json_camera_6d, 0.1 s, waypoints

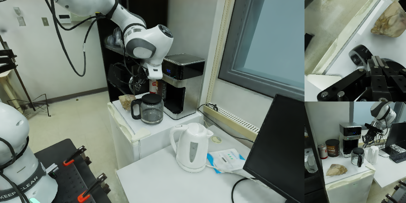R -76 -70 798, -36 56 75, 40 -63 67, 0. Camera 576, 0 -87 -50
{"arm": {"position": [-0.076, -0.070, 0.798], "rotation": [-0.844, -0.537, -0.009, 0.396, -0.633, 0.666], "gripper": 0.000}}

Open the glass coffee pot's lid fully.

{"arm": {"position": [-0.037, -0.058, 0.801], "rotation": [-0.844, -0.535, -0.031, 0.380, -0.637, 0.670], "gripper": 0.000}}
